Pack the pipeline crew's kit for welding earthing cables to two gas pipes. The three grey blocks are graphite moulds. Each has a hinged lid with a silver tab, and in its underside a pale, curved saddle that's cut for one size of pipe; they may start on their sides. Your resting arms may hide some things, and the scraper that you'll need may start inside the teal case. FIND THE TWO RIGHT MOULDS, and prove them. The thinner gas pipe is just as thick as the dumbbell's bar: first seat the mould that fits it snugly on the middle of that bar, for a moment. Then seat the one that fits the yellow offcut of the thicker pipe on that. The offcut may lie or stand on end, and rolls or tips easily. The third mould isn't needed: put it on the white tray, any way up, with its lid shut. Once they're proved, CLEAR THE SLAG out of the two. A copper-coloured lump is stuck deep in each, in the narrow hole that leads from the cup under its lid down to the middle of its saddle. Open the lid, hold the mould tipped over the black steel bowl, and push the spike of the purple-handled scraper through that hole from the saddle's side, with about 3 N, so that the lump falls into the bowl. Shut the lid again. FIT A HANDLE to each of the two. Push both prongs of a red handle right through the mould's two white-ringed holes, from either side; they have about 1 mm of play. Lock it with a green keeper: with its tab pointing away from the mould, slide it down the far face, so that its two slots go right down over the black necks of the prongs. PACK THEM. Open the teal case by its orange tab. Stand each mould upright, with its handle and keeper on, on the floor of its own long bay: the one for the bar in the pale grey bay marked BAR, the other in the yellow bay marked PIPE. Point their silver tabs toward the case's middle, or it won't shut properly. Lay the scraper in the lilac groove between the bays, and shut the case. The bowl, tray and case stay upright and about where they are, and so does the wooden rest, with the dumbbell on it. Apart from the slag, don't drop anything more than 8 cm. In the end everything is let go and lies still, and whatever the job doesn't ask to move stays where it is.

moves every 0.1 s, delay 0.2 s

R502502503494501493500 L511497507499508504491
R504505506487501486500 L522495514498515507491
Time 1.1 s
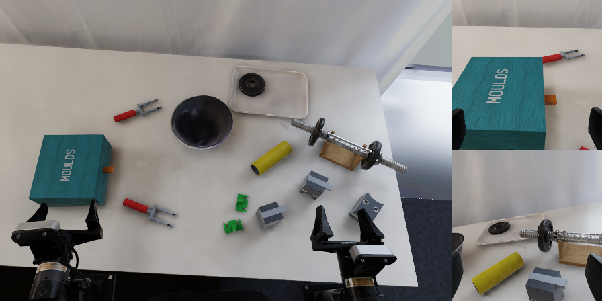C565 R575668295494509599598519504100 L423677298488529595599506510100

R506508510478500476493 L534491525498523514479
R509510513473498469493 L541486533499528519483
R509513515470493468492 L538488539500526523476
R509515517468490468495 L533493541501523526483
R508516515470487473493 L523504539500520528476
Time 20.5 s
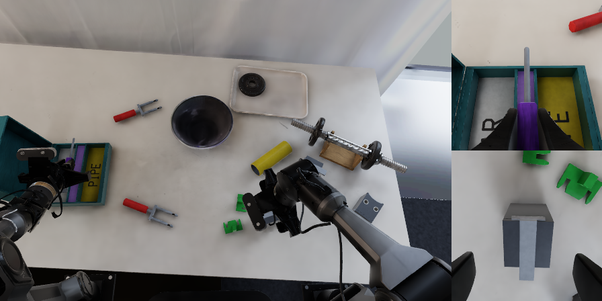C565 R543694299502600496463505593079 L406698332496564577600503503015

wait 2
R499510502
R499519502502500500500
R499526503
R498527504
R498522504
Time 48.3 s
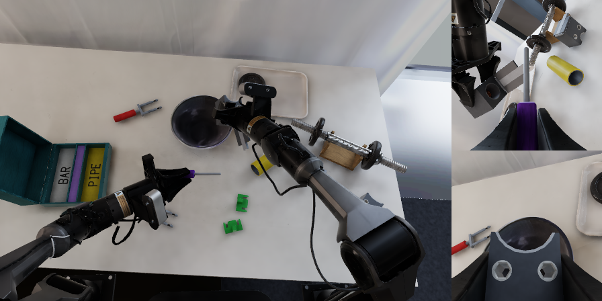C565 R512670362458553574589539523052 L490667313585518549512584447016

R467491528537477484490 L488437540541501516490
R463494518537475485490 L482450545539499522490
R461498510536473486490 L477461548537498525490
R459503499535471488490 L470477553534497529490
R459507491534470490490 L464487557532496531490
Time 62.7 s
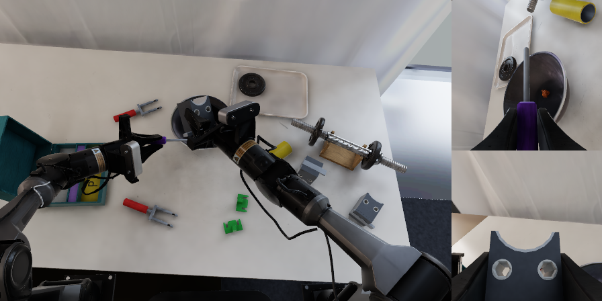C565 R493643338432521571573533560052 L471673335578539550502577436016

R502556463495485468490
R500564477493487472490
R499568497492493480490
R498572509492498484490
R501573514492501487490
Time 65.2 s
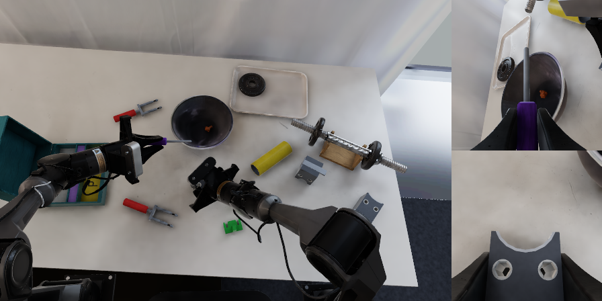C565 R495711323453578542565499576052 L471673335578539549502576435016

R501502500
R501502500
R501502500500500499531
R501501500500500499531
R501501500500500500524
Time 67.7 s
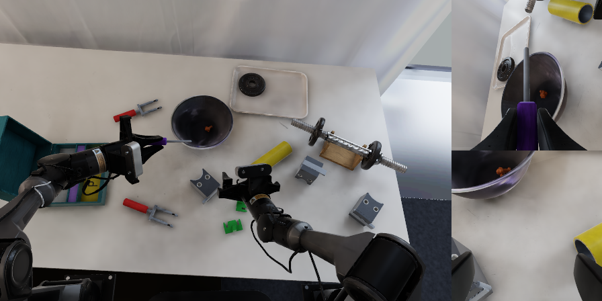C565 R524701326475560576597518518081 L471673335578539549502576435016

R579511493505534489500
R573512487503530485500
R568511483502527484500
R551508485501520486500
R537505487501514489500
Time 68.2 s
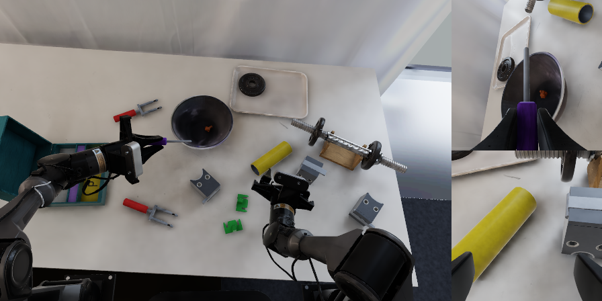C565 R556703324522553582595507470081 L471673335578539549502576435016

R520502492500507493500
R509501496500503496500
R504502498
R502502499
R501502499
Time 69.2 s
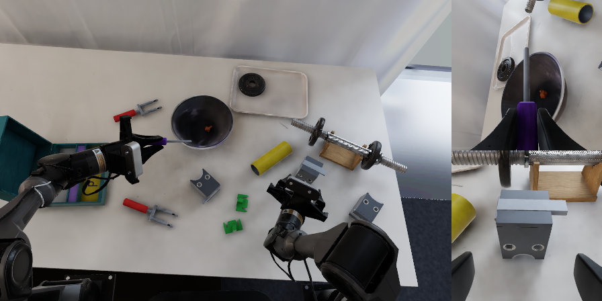C565 R567704320540549577589497455081 L471673335578539549502576435016

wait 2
R503506507
R506511515
R508514521
R506512524
R502509521502499503500
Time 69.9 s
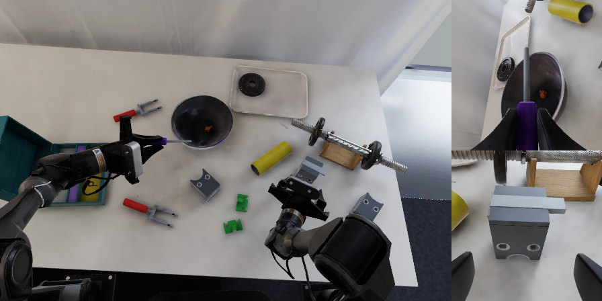C565 R570707321542549576589493455081 L471673335578539549502576435016

R500507519502499503500
R500506516502500503500
R501504515
R500502512
R500502512
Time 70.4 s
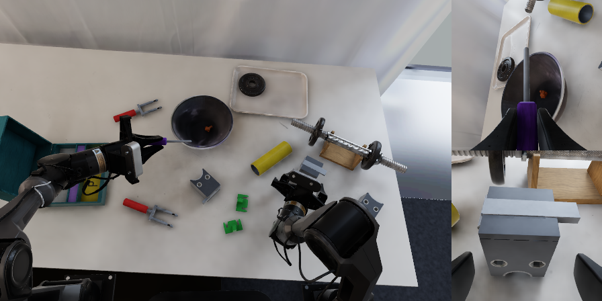C565 R573712327542549576589494455081 L471673335578539549502576435016

R500502512
R500502513
R500501513
R499500510
R498499508
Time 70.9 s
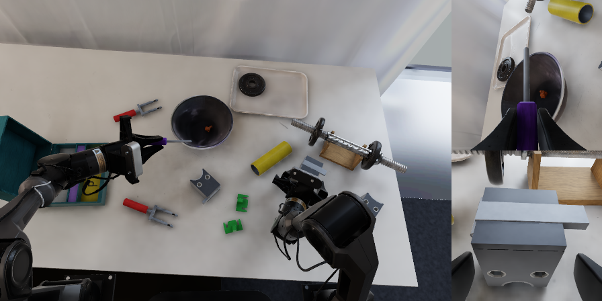C565 R574714329542549576589494455081 L471673335578539549502576435016

R498498506
R498498506
R498498506502499502460
R498498506502500502460
R498498505501500501460
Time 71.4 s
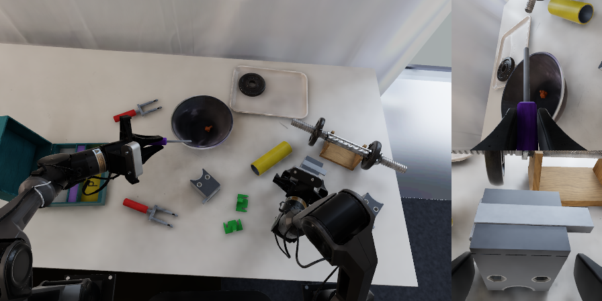C565 R574714330541549576589494455074 L471673335578539549502576435016

R499498503501500500460
R499499502500500500460
R500499501500500500460
hold
hold
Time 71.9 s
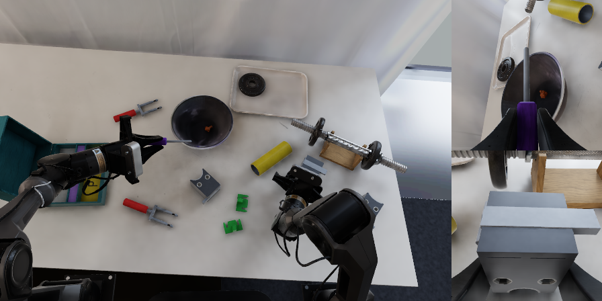C565 R574714331541549577589496455052 L471673335578539549502576435016

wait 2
R499485501
R499472501
R485457512503491499490
R472450522506483498490
R453454531508472496490
R439461536510465494490
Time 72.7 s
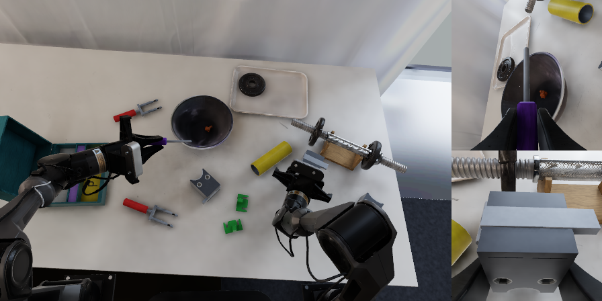C565 R571705334537549579592496460052 L471673335578539549502576435016

R429465532511460492490
R424466527512458491490
R423467517513457489490
R424467509513457488490
R427471499513458487490
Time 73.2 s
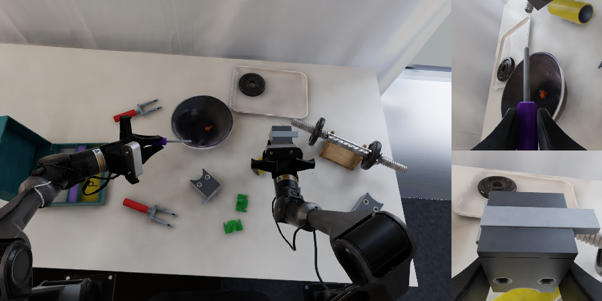C565 R547692348496537593599488509052 L471673335578539549502576435016

R431474492513459485490
R437478485514460484490 L500488501504500500490
R443482480514461483490 L500476502508500500490
R452488476514462481490 L506459506519503503490
R458493473515463480490 L511445510529507506490
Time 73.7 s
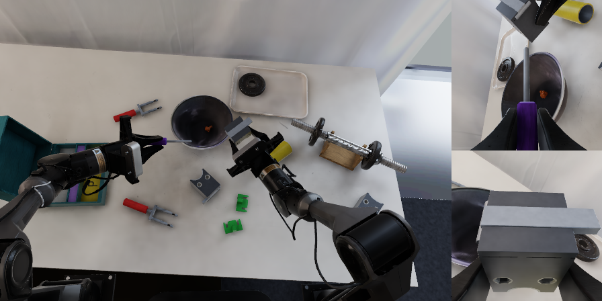C565 R518684348450531581572463559052 L471673335578539549502577436016

R470496476513470482490 L519446517536510510490
R479497480510476486490 L526453520539513513490
R489496489506487493490 L532466523540513515490
R495494496503495498490 L535478526540512516490
R498492500 L530506524528509515490
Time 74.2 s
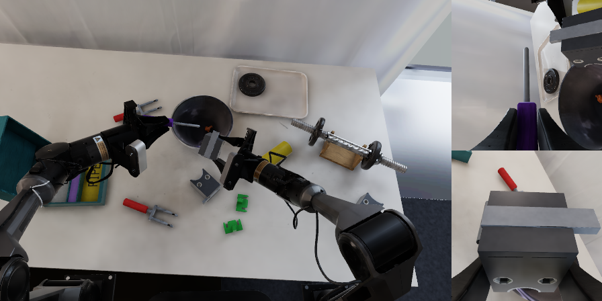C565 R504684340427536557529440575052 L477657339581527552491594466016

R499491502 L524527521517507513490
R498491502 L513533514505503509490
R498491502 L505528508500501506490
R498492501 L501514504499499503490
R499494501 L500505503
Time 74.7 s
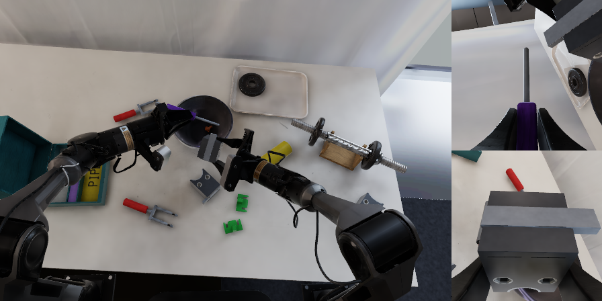C565 R503684338425538555523438575052 L489661347585524548472596501016

R499496500 L500502502
R499498500 L499502502
L499502502
L499502501
hold
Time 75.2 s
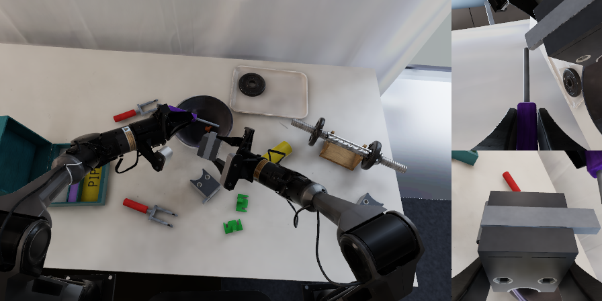C565 R503683339425537555524438574052 L489663348584525548471596500016

hold
hold
hold
L497504494499500497490
L494509488499500494490
L494507484499500494490
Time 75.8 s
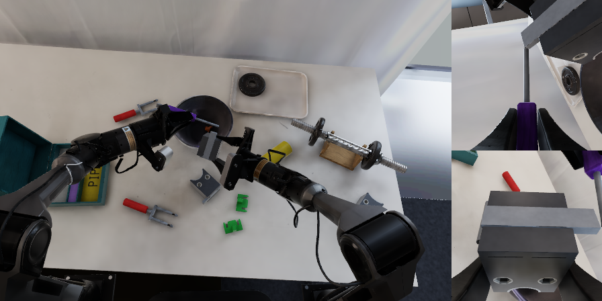C565 R503683339425537555524438574052 L489664348584526548470596500016

L494501483500500496490
L495492486
L496483487
L496479486503501498490
L496480484
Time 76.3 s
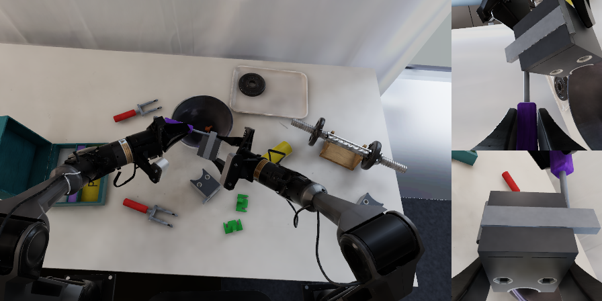C565 R503683339425537555524438574052 L487667342584524548474597497016

L494481476
L493481470
L492486465
L492491463
L492499463
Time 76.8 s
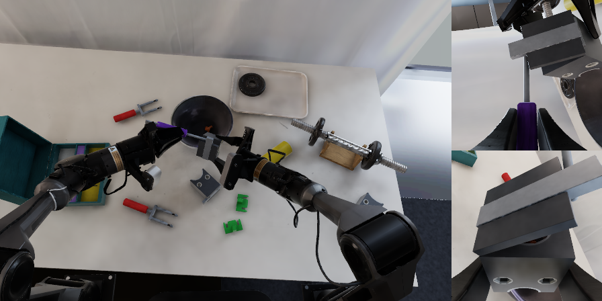C565 R503682339425536555524438574052 L484661335584523549475597499016

L492504464
L493511468
L493514471
L489497487
L484477502
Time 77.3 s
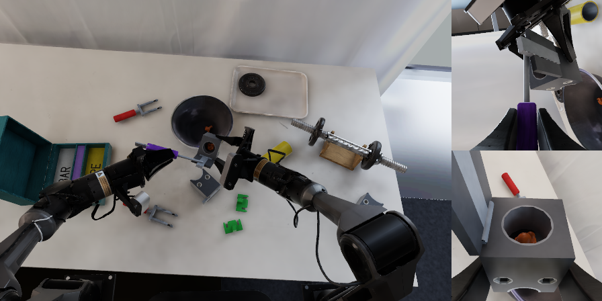C565 R503682339425536555524438574052 L479664321584523549475597497016

L482469509
L482467510
L489477504
L496486500
L500492498
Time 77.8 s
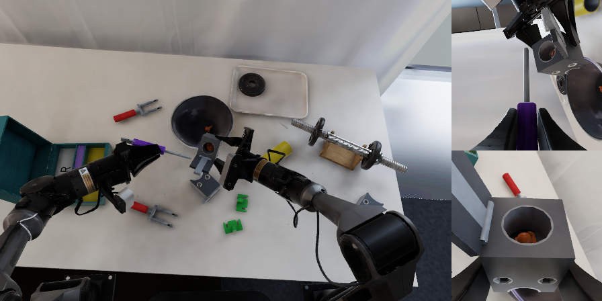C565 R503682339425536555524438574052 L472658323584522549475597498016

L500493498
L500493498
L500493498
L501494498
L501496499
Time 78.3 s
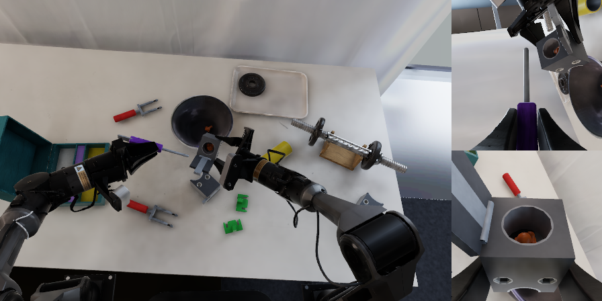C565 R503682339425536555524438574052 L472657323585522548476597499016

hold
hold
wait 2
R504494509498505502490 L495499511502496504490
R507488518497509504490 L491497522505492507490
R514477534493519510490 L481496542509485514490
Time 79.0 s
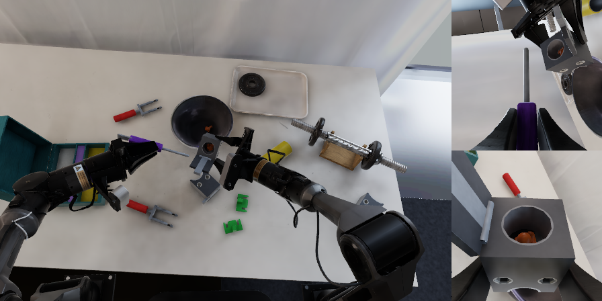C565 R503682339425536555525438574052 L472655323585521548476597500016

R520467546491526514490 L473495556511479518490
R526466550486530518490 L465505564508475521490
R529469549483531521490 L460518565502473521490
R528480541480530523490 L465528553497476518490
R526488535478528523490 L472531541495481515490
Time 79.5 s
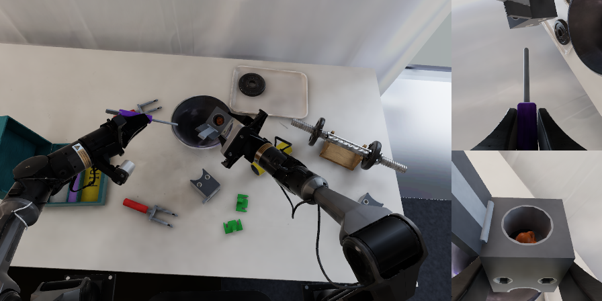C565 R510673354439533572556453569052 L463653342567529569456590505016

R521497528476526524490 L487527526496488510490
R517504524475524524490 L499523517497493506490
R512513519473522525490 L508519511498497503490
R508518515472521525490 L511517509
R502521510472519525490 L507513506
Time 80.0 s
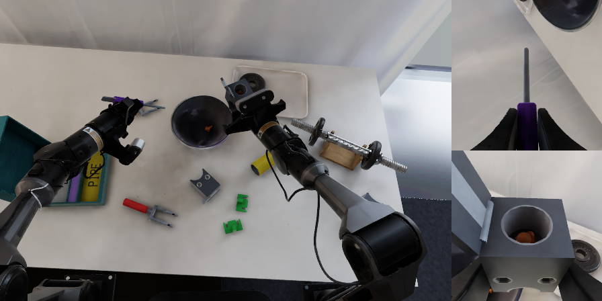C565 R520670366459540582589498546052 L457662355547540579443582492016

R497521507472517526490 L502509504
R491520503472516527490 L499508503
R487518500471514527490 L499508502
R482514497471512528490 L499507502
R477512495472511528490 L499507502
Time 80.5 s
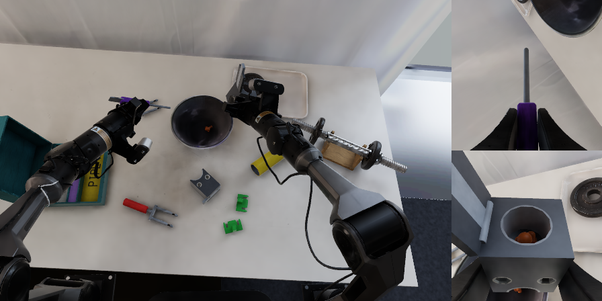C565 R519677369462555574588546510052 L459664356546540579443582492016

R472508492472509529490 L499506501
R468506491471508529490 L500503501
R464504489471506529490
R462502488470505529490
R461501487470503529490
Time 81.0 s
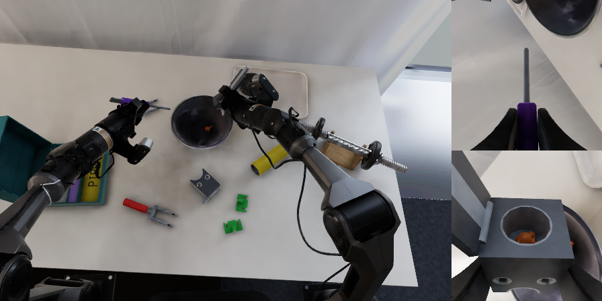C565 R508680367448562559559576472052 L459666357545542579442581491016

R460499487470501530490
R459499487470500530490
R459498487469499530490
R461499488469498529490
R463499488469497529490
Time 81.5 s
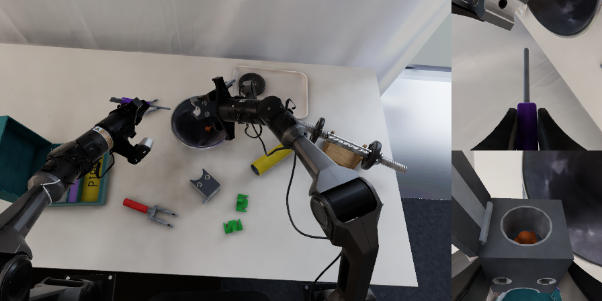C565 R491679364426554540521575437052 L459665357545542579442581491016

R471499490475496523490
R478497491481496519490
R487496492490496511490
R493496493495496506490
R496496494498496503490
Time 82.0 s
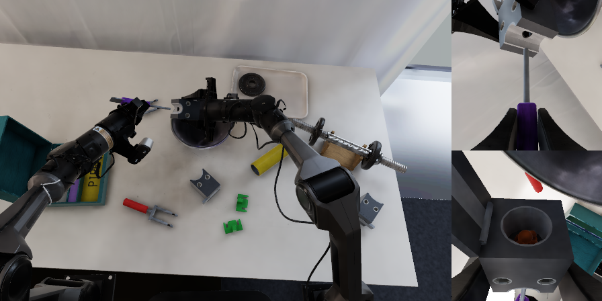C565 R480679362411538526497552414052 L459665357545542579442581491016

R497497494499496502490
R497498493500496502490
R498499493500496501490
R498500494500497501490
R499500496
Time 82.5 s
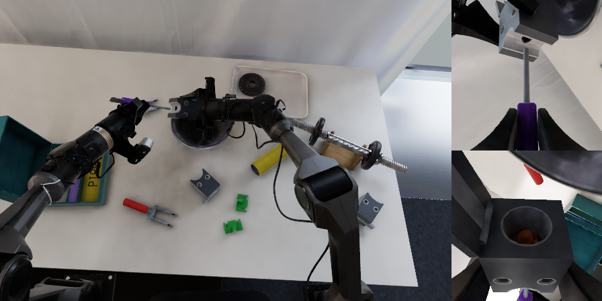C565 R479678362410536525495549413052 L459665357545542579442581491016

hold
hold
hold
hold
L500503501501500498490
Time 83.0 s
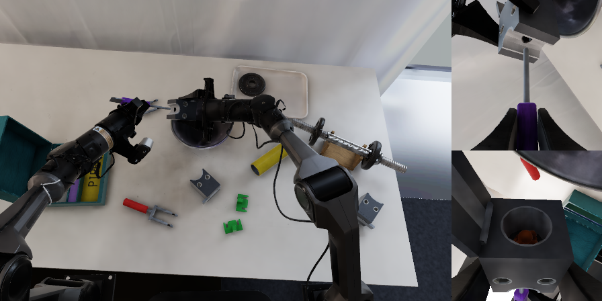C565 R478678361409535523497549413052 L459665357545542579442581491016

L501505502501501497490
L503506502501501497490
L506507501501502497490
L505506499
L506506499
L508506499
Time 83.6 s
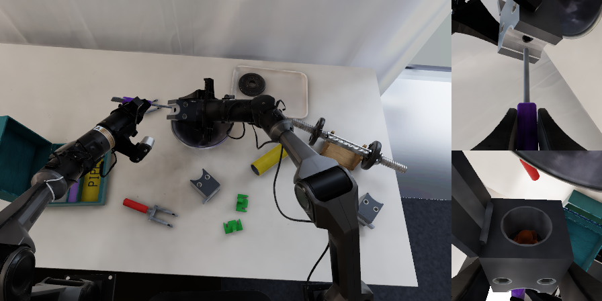C565 R478678361409535523497549413052 L460667358546540579444582491016

L508505499
L508506499
L508506499
L507506499
R497500498 L508507499
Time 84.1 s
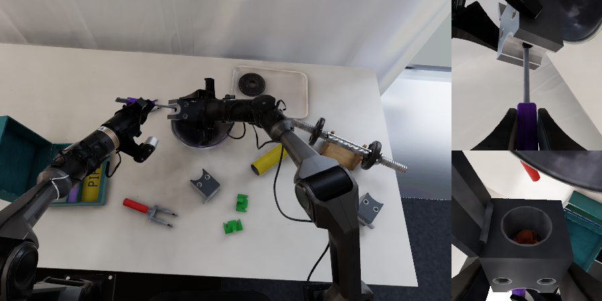C565 R479678361409535523497549413052 L462668359547539579445583492016

R498500499 L508508499
R498500498 L507507499
R498500499 L506506500
R498500499 L506506500
L505505500
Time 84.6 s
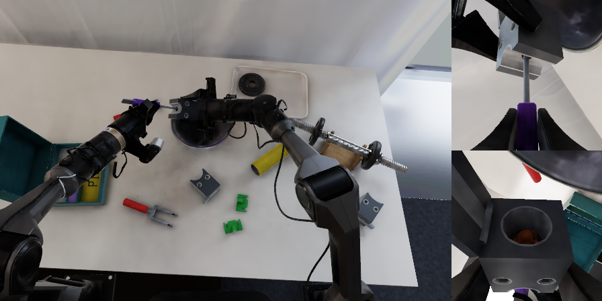C565 R479678362409535523496549413052 L465670360547539579445583492016

R499499499 L507506500
R498498498 L509507500
R498497497 L509506500
R498497497 L509506501
R500497500 L508504502
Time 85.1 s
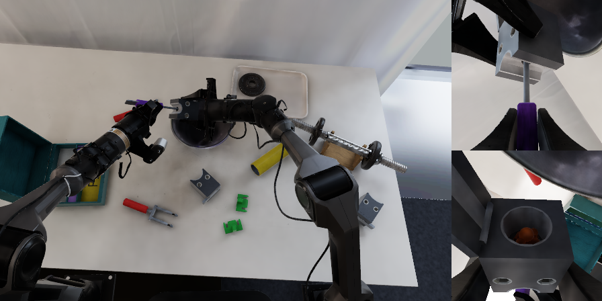C565 R479679362409535524496549413052 L467672360547540579445583491016

R502498502 L507501502
R502498503 L504499501
R502498503 L502498501
R502499503 L501498501
R501499502 L501498500
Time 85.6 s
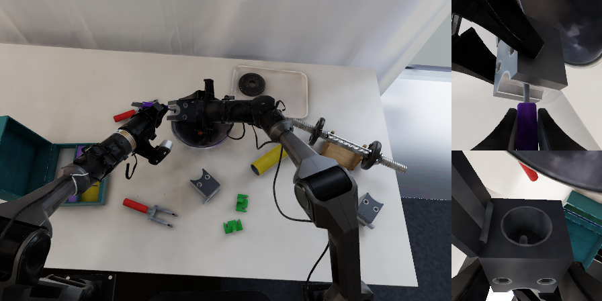C565 R478679361409535522497549413052 L469674360547540578445583491016

L501498500
hold
hold
hold
hold
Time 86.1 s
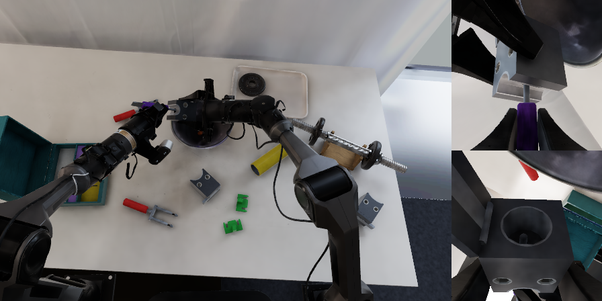C565 R478678361409535522497549413052 L469674360547540579444583491016

L491492497
L481486494
L472480490
L468478487
L463476487499497495490
L459475487497495492490
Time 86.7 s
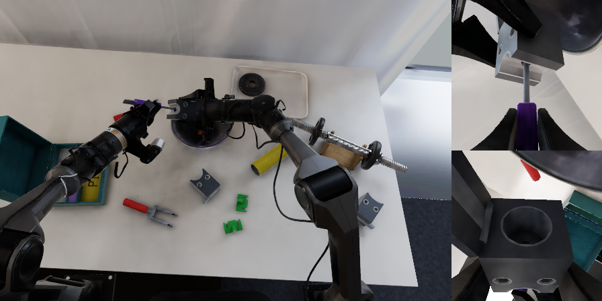C565 R478678361409535523497549413052 L464670359548539579444583493016

L464480494495488480490
L470487500493483471490
R503498493493500501490 L472492506493478465490
R505495487487502503490 L472494508493476462490
R508490476476503505490 L469504508493473463490
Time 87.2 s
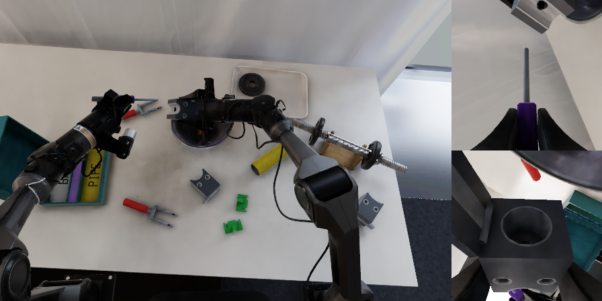C565 R478678361409535523497549413052 L451662358545535582460590484016

R512487469470505506490 L468513506493471465490
R514485464465506507490 L480536496489474480490
R516484463463507507490 L494553487485479494490
R516485464463507507490 L521560481483490493490
R516486465463507506490 L542557479483497485490
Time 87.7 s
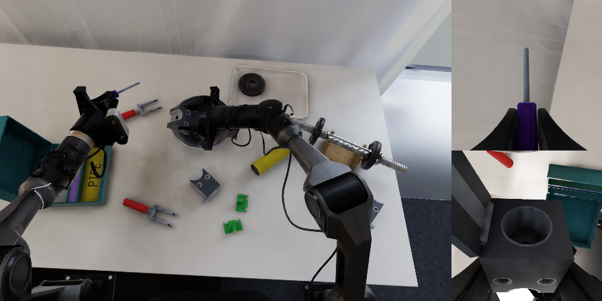C565 R480673352408535518489522403052 L441662361527524593515594471016

R513489471470505505490 L559544479486501472490
R511492478476504504490 L568532481488502464490
R507497487485503503490 L570524479488502458490
R505500494491502502490 L570520476487502456490
R503502498495501501490 L566519471484503458490
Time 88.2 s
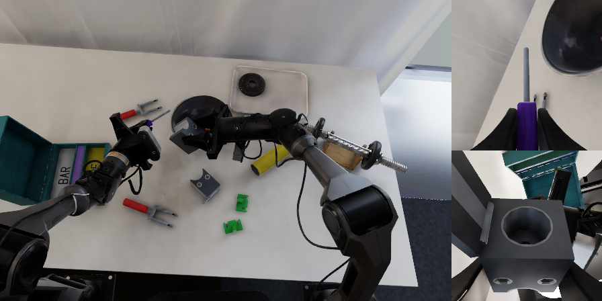C565 R485666338407534511480477405052 L462683352532538587541577451016

R503502500497500501490 L563518468482504460490
R503502500 L548514471484503468490
R503502500 L537511475487503476490
R502502500 L520507484492502486490
R501502500 L508505491495501493490
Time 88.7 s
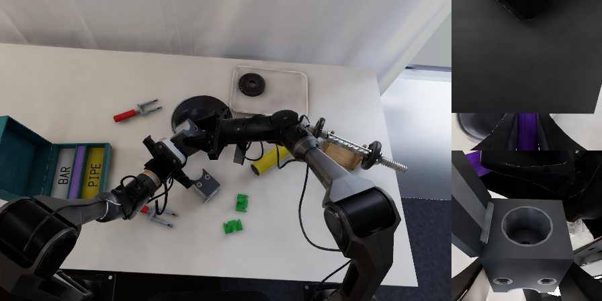C565 R486665337406533511479473406052 L487689341553533578569537438016

R500502499 L503504484497500498490
R500502500 L502504474
L503502465
L502497462
L496489463
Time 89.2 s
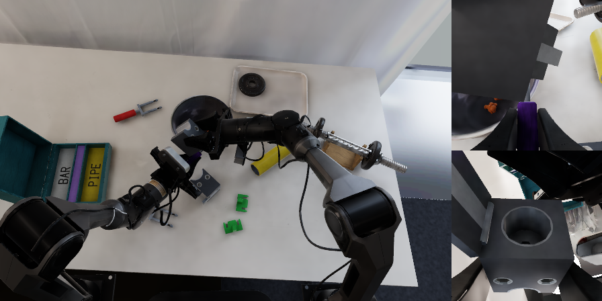C565 R486665337406533510480471406052 L493691333558533574572523434016

R500502501 L490482464
R500502501 L483476472
L480474479
L480479487
L482484493
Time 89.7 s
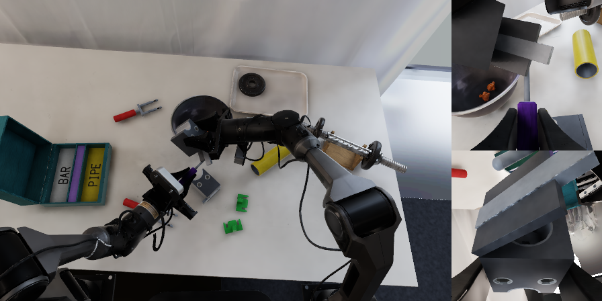C565 R486665337406532510480471406052 L490685320558532575572524435016

L483488498
L484489500
L489494500
L493496500
L495496501
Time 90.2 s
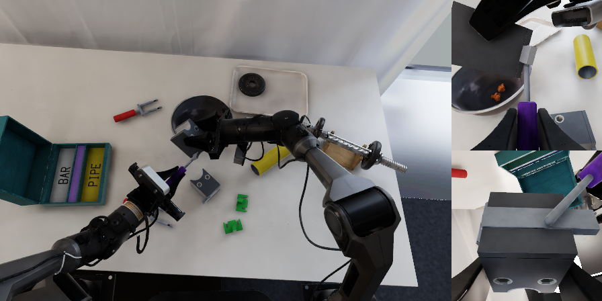C565 R486665337406532510480470407052 L484679318558533574571525434016

L496496502
L496496502
L496496502
L496496502
L496496502
L497496502
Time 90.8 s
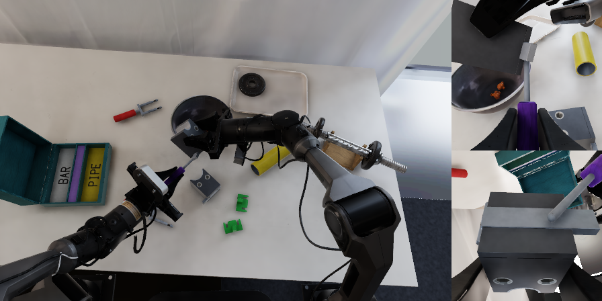C565 R486665337406532510480470407052 L483679318559534573570525433016

L498496502
L498497502
L498497502
L505506497
L511514492
L506514474502500498490
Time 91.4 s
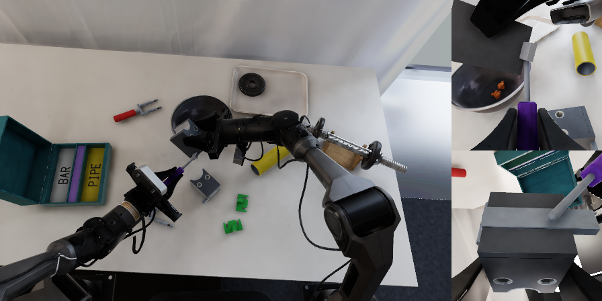C565 R486665337406532510480470407052 L483679317559534574570524433016

L499514457503502499490
L496486462508503493490
R499497500 L497458475514503487490
R498496499 L490451500514499487490
R498496499 L482460517510495491490
